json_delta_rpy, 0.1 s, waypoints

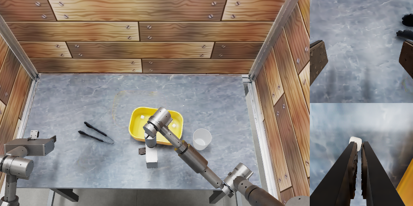R 332 -17 42, -1 -1 -100, 100 5 -1, 4. L 374 437 146, 59 -1 -81, 0 -100 1, 78. Camera -34 -44 1188, 49 1 -87, 1 -100 -1

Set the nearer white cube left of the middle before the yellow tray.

{"right": {"position": {"x": 10.7, "y": 9.7, "z": 42.9}, "rotation": {"roll": -0.3, "pitch": 0.0, "yaw": 0.2}, "grip": 0.45}, "left": {"position": {"x": -0.7, "y": 2.0, "z": -1.3}, "rotation": {"roll": 0.0, "pitch": 0.1, "yaw": 0.0}}}
